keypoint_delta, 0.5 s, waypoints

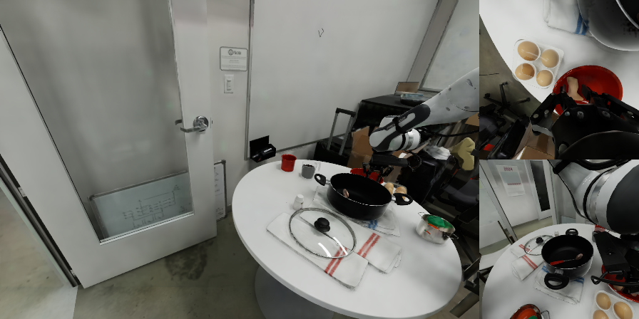R 721 556 852, 5 100 -2, -93 5 36, 40. Camera 605, 1 47 88, 100 -3 0

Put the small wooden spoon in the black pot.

R500523508504502506496500511
